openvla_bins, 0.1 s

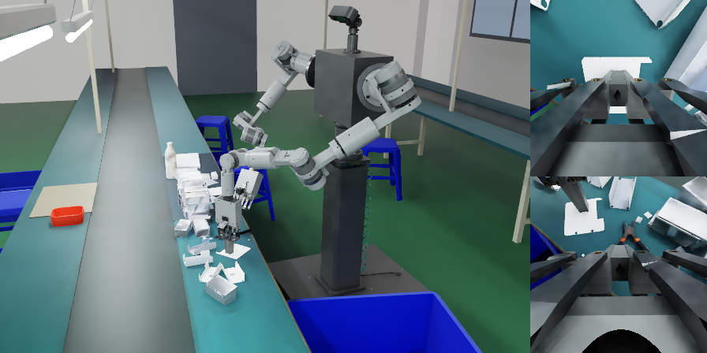R -118 170 2020, -33 93 -18, -80 -17 58, 0. L -134 273 1872, 0 94 34, -86 -18 49, 0. Camera 915, 0 -94 -34

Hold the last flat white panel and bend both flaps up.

135 140 110 127 126 129 0 128 128 128 128 128 128 0
